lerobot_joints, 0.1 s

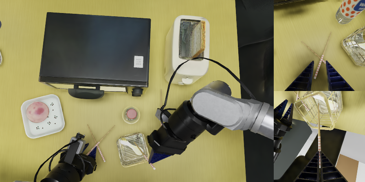R joints -76 -58 86 -98 46 -68 128, 187 -68 187, -56 47 -68, -18 -87 -46, 5. L joints -47 68 -105 -139 -14 60 -12, 216 140 56, 48 -31 -82, -35 -93 15, 31. Camera 300 3 872, 15 -4 -99, 0 -100 4
{"right_j1.pos": -76.4, "right_j2.pos": -58.4, "right_j3.pos": 86.0, "right_j4.pos": -98.2, "right_j5.pos": 45.8, "right_j6.pos": -68.0, "right_j7.pos": 127.9, "right_grip.pos": 5, "left_j1.pos": -47.0, "left_j2.pos": 67.6, "left_j3.pos": -104.5, "left_j4.pos": -138.5, "left_j5.pos": -13.6, "left_j6.pos": 59.8, "left_j7.pos": -12.0, "left_grip.pos": 30}

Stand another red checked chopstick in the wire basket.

{"right_j1.pos": -75.5, "right_j2.pos": -56.9, "right_j3.pos": 86.5, "right_j4.pos": -96.6, "right_j5.pos": 46.4, "right_j6.pos": -67.4, "right_j7.pos": 127.2, "right_grip.pos": 0, "left_j1.pos": -45.5, "left_j2.pos": 68.9, "left_j3.pos": -106.3, "left_j4.pos": -136.8, "left_j5.pos": -19.5, "left_j6.pos": 56.3, "left_j7.pos": -11.1, "left_grip.pos": 30}
